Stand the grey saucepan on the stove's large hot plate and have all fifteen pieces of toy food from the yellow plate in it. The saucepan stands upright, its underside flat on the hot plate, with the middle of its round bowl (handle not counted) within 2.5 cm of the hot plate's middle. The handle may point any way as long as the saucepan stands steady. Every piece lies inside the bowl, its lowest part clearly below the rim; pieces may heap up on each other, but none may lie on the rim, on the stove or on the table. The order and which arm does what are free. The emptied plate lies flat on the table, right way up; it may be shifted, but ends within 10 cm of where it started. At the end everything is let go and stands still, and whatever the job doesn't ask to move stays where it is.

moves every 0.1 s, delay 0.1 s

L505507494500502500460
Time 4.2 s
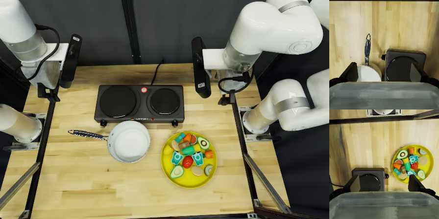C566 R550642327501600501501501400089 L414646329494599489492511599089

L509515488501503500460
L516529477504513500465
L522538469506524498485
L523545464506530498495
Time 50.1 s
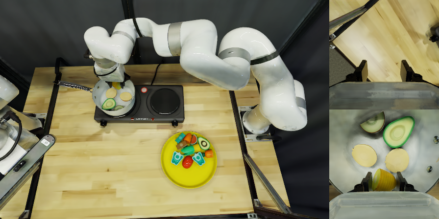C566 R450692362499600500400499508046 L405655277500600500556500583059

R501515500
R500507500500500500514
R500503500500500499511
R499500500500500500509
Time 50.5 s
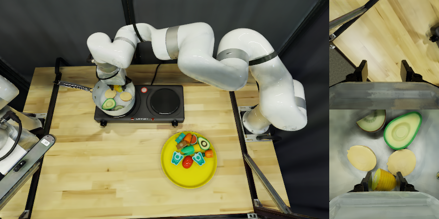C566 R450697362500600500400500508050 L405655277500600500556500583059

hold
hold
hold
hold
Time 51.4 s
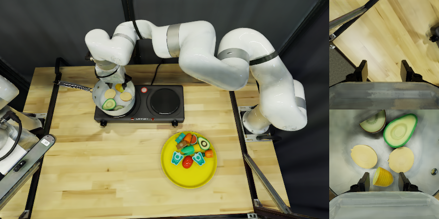C566 R450691362501600500400501508056 L405655277500600500556500583059

R508461487501498501500
R517470477501496501500
R529484464500481500519
R536492457500466500519
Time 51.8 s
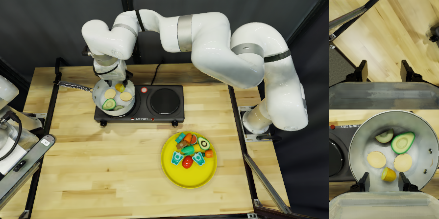C566 R457677352499600500400499492062 L405655277500600500556500583059

R541501453500461499513
R541504455500459500500
R541512456500459499500
R539518457500459499500
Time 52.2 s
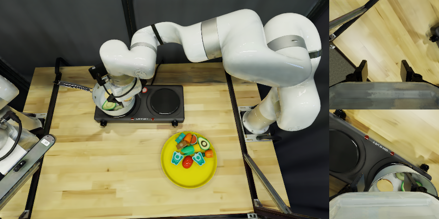C566 R473680332499600500425500433074 L405655277500600500556500583059

R538525459500459499500
R537528460500459499500
R536532461500459499500
R535534463500459499500
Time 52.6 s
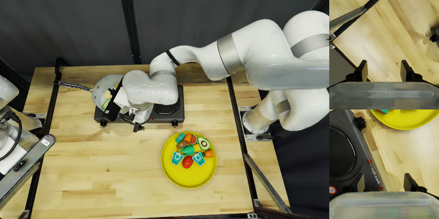C566 R486690317499600500474500403074 L405655277500600500556500583059

R534535465500464499500
R532534466500469499500
R525526475501482499500
R517518484501495499500
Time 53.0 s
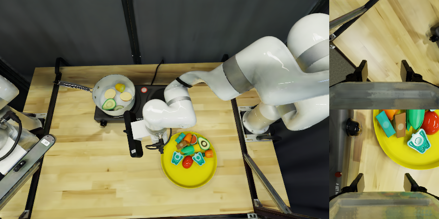C566 R498703302499600500525500403074 L405655277500600500556500583059

R508509493
R504504499
hold
hold
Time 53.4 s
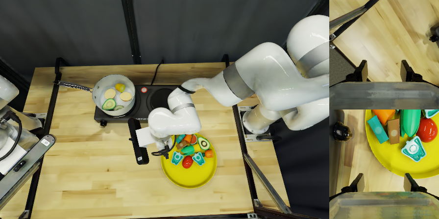C566 R502706299500600500528500404074 L405655277500600500556500583059

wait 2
R506500494
R513501487
R523504478
R531506471
R528512475
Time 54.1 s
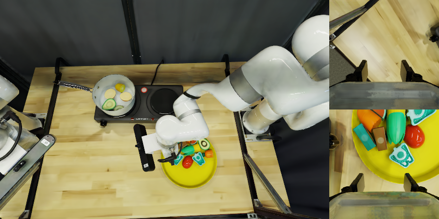C566 R509708292500600500527500404074 L405655277500600500556500583059

R521517482
R512523491
R505527499
R503521501
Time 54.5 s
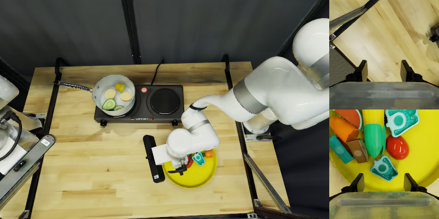C566 R515715285499600500528500404074 L405655277500600500556500583059

R503514501
R501511500
R501511501
R501507501500500499460
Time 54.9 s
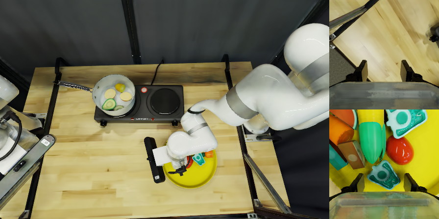C566 R516721285500600500528500404074 L405655277500600500556500583059

R501503501500500499460
R500500500500500500460
R500500500500500500460
R500500500500500500460
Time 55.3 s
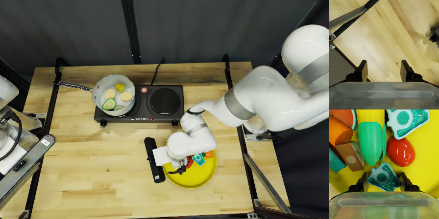C566 R516722285500600500528500404059 L405655277500600500556500583059

R500500500500500500460
R500492500
R500483500
R498470499
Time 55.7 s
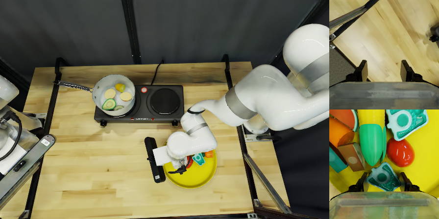C566 R517719286501600500528500404059 L405655277500600500556500583059

R498462499
R486460508
R477462517499502502490
R466464527499515502490
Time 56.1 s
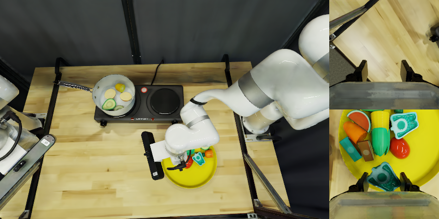C566 R514706288501600501528500404059 L405655277500600500556500583059

R459465535500525501490
R455468538500530501490
R454471538500532501490
R454473539500532501490
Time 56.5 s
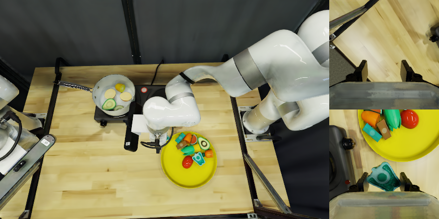C566 R497692303501600500488500401059 L405655277500600500556500583059

R454474539500533501490
R454476540500533501490
R453477540500532501490
R452482541500531501490
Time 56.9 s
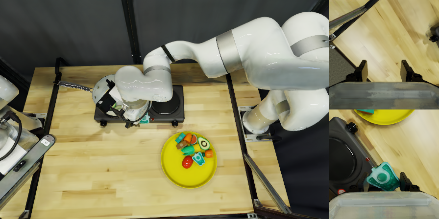C566 R479681321501600500440501420059 L405655277500600500556500583059

R451487542500531501490
R457500538500519500490
R461510533500507500490
R477528520500504500490
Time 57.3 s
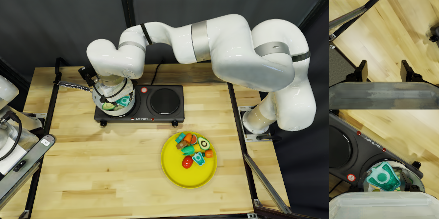C566 R460677337500600500416500446059 L405655277500600500556500583059

R489539509
R499536502
R501527501
R501518500
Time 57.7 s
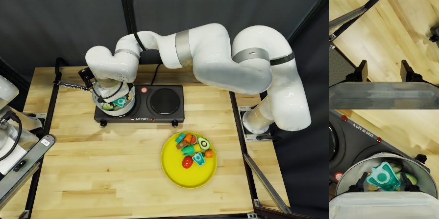C566 R455690341500600500415500448059 L405655277500600500556500583059

R502514500
R501507500499500500514
R501503500499500500511
R500500500500500500509
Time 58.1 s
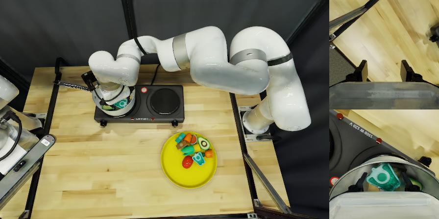C566 R455695341500600500415500448064 L405655277500600500556500583059

hold
hold
hold
hold
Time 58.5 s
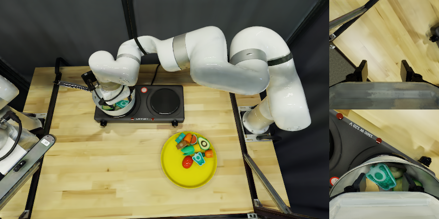C566 R455695341500600500415500448069 L405655277500600500556500583059

R500491500
R500482500
R501467498
R504459495
R514465486500496501500
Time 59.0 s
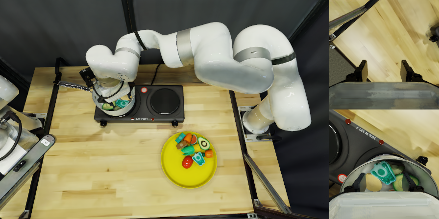C566 R457686340501600500415501448069 L405655277500600500556500583059

R525477477500493501500
R534493471500478500491
R538503470500464500491
R540512470500461500494
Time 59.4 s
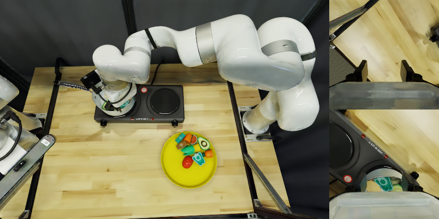C566 R467679330500600500432500427064 L405655277500600500556500583059

R538515472500460500500
R537518473501460499500
R536520473500460499500
R536522473500460499500
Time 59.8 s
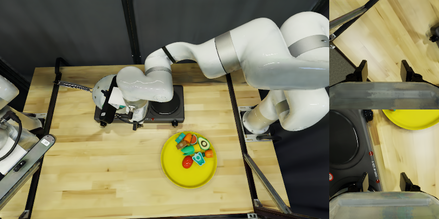C566 R483686318500600500490500401061 L405655277500600500556500583059

R535523474500460500500
R535524474500459500500
R535524474500459499500
R534524474500463499500
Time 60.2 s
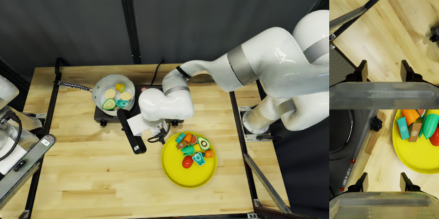C566 R497696307499600500553500415061 L405655277500600500556500583059

R534524475500466499500
R528520481501480499500
R520514486500494500500
R510507493
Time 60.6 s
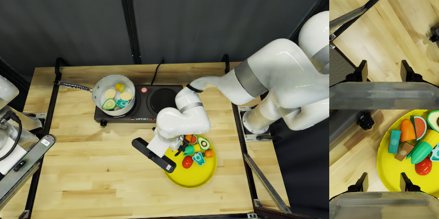C566 R509704297500600500582500442061 L405655277500600500556500583059

R503502499
hold
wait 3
R506500495
R513501489
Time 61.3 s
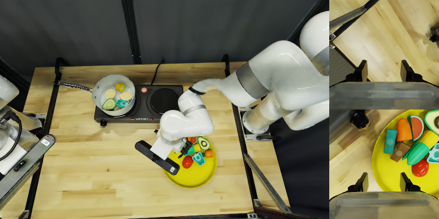C566 R511705296500600500582500443061 L405655277500600500556500583059

R524502479
R532503472
R534506471
R533510472
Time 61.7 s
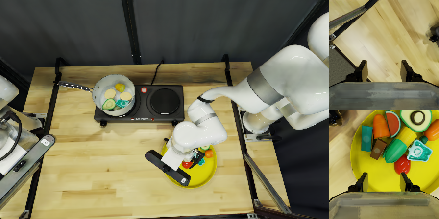C566 R521707286500600500582500443061 L405655277500600500556500583059

R522517483
R511523493
R506522498
R504518501
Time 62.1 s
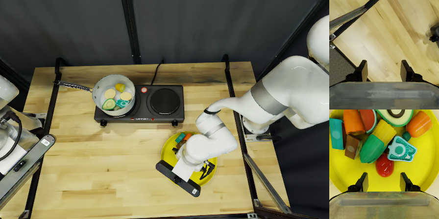C566 R529714280499600499582500443061 L405655277500600500556500583059

R501513501
R501512501
R501511501
R501511501
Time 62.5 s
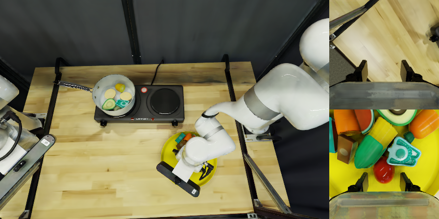C566 R529719280500600499582500443061 L405655277500600500556500583059

R501507500501500499460
R501503500501500499460
R500500500500500500460
R500500500500500500460
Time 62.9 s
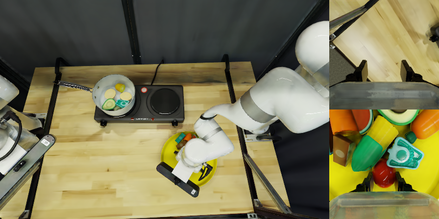C566 R529721280500600500582500443041 L405655277500600500556500583059

R500500500500500500460
R500500500500500500460
hold
hold
R500491500
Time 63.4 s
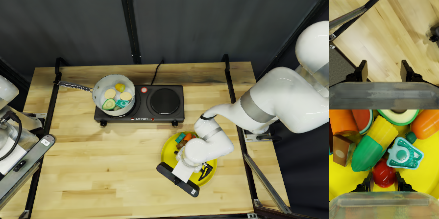C566 R529721280500600500582500443041 L405655277500600500556500583059

R500482500
R497469499
R497461500
R483459511
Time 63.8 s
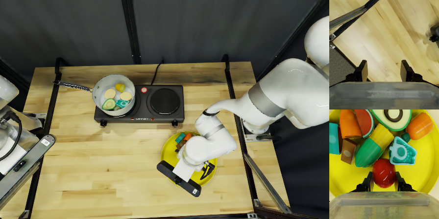C566 R530713281502600501582499443041 L405655277500600500556500583059

R471462523499499502490
R462466534501496500490
R456470542503492499490
R452473544504491499490
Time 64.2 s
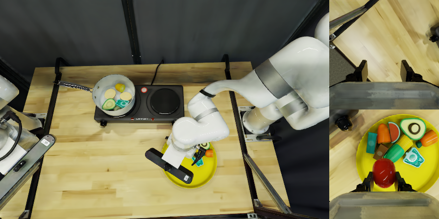C566 R518698293502600503586499449041 L405655277500600500556500583059

R453476544504491498490
R453477544504491499490
R453477545505491499490
R453478545505490499490
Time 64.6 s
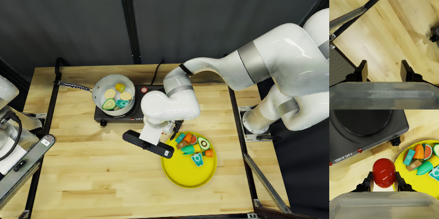C566 R499688312505599510593499463041 L405655277500600500556500583059

R452479545505490499490
R452482546505491499490
R451485546505490499490
R451490547505490499490
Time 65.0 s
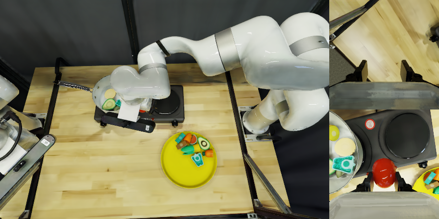C566 R479679332504598519598499480041 L405655277500600500556500583059

R450494548505491500490
R454502546504494500490
R456507543502497500490
R466519534
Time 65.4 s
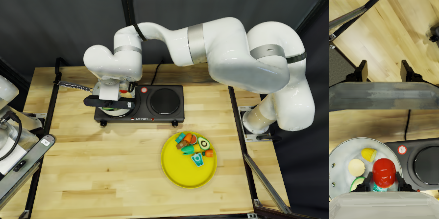C566 R459676352502597525600500492041 L405655277500600500556500583059

R474529525
R487531512
R495528505
R499520501
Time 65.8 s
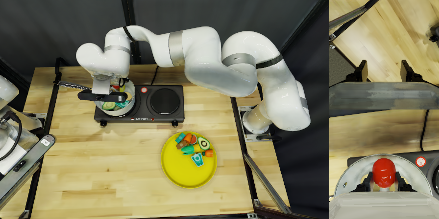C566 R450687361502597526600500492041 L405655277500600500556500583059

R501515501
R501508500500500500514
R501503500500500500511
R500500501500500500509
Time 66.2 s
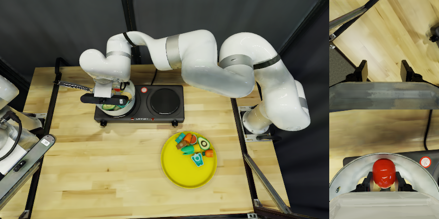C566 R450692361502597526600500493045 L405655277500600500556500583059

hold
hold
hold
hold
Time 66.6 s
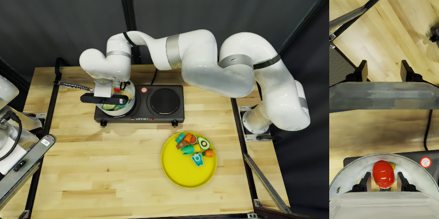C566 R450692361502597526600500492050 L405655277500600500556500583059

R500491500
R501481499
R505471493
R511467487
R523473476
